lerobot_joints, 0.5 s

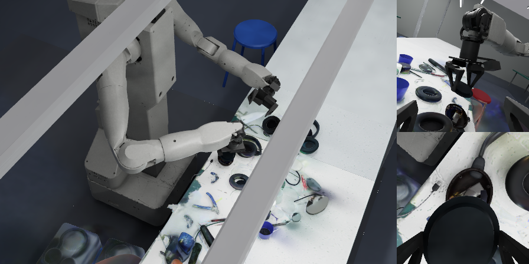R joints -60 -49 71 98 4 -7 91, 527 -159 111, -23 16 -96, 76 65 -8, 75. L joints 18 31 -23 -89 53 24 66, 570 76 187, 5 -98 17, -91 2 42, 89. Torso joints -380. Base. Camera 1026 -1424 1813, -30 58 -76, 89 45 0
{"right_j1.pos": -60.3, "right_j2.pos": -48.7, "right_j3.pos": 71.2, "right_j4.pos": 98.2, "right_j5.pos": 4.2, "right_j6.pos": -6.6, "right_j7.pos": 91.0, "right_grip.pos": 83, "left_j1.pos": 17.6, "left_j2.pos": 31.1, "left_j3.pos": -22.7, "left_j4.pos": -88.6, "left_j5.pos": 53.2, "left_j6.pos": 23.5, "left_j7.pos": 66.2, "left_grip.pos": 98, "t1.pos": -380.0, "forward.pos": 0.0, "left.pos": 0.0, "turn_left.pos": 0.0}

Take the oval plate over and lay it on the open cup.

{"right_j1.pos": -61.9, "right_j2.pos": -48.3, "right_j3.pos": 76.5, "right_j4.pos": 97.8, "right_j5.pos": 6.6, "right_j6.pos": -7.6, "right_j7.pos": 87.8, "right_grip.pos": 77, "left_j1.pos": 17.5, "left_j2.pos": 31.1, "left_j3.pos": -22.7, "left_j4.pos": -88.6, "left_j5.pos": 53.2, "left_j6.pos": 23.5, "left_j7.pos": 66.2, "left_grip.pos": 100, "t1.pos": -380.0, "forward.pos": 0.0, "left.pos": 0.0, "turn_left.pos": 0.0}
